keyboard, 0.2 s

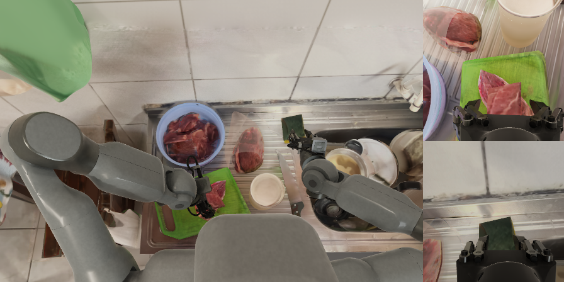R 314 1096 448, 3 68 73, 100 0 -4, 46. L -4 1097 206, 32 94 12, 29 3 -96, 89. Camera 1166, 0 94 35, 100 0 0

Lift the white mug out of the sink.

R> x1 L> r11
